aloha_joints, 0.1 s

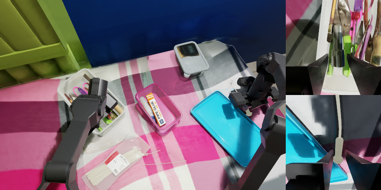R joints -38 136 110 -79 9 -30, 296 -491 20, -30 4 -95, -11 -99 -1, 25. L joints -20 117 88 -49 -14 -54, 416 123 54, 26 17 -95, 58 -82 1, 40. Camera 149 7 771, 40 -12 -91, -28 -96 0
[-0.349, 2.051, 1.527, -0.862, -0.251, -0.945, 0.46, -0.658, 2.377, 1.921, -1.381, 0.150, -0.525, 0.29]

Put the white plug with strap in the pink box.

[-0.351, 2.053, 1.521, -0.852, -0.252, -0.943, 0.46, -0.658, 2.385, 1.923, -1.376, 0.149, -0.524, 0.30]
